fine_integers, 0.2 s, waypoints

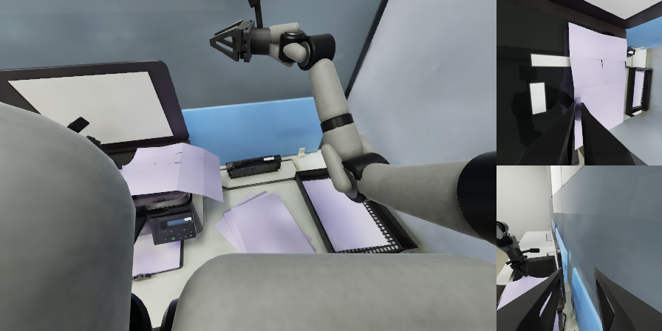R 604 141 538, 14 99 1, 99 -14 6, 44. L 390 419 293, 43 -38 -82, 17 -86 49, 8. Base. Camera 66 59 636, 69 0 -72, 0 -100 0
60410,14053,53772,-12801,-11834,-13650,4368,39039,41871,29269,25955,3731,5347,811,0,0,0

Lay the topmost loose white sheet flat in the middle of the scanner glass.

60435,14028,53794,-12805,-11834,-13649,4435,38497,44920,28735,26549,3769,5447,0,0,0,1
